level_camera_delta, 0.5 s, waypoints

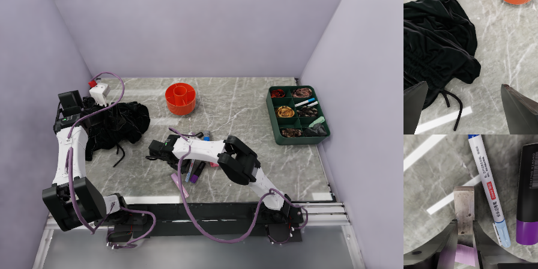R -68 935 378, 22 92 33, 84 0 -54, 19. L -331 739 502, 32 60 74, 94 -12 -31, 86. Camera 956, 2 86 50, 100 -2 0

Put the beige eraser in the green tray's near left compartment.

R499443501500500500481 L500500500500500500500
